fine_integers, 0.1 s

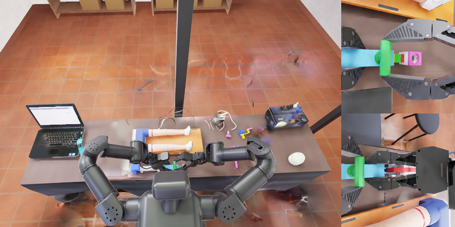R 295 -53 68, 1 65 -76, 100 -2 -1, 55. L 294 -3 23, 0 -50 -86, -100 -1 1, 30. Camera -82 -1 1339, 53 -2 -84, -4 -100 0
29486,-5319,6789,-18287,-17924,-6673,5539,29418,-271,2274,19348,-19114,5137,2998

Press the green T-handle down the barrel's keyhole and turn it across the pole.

29483,-5316,6787,-18291,-17922,-6678,6840,29423,-245,2275,19357,-19113,5136,1866
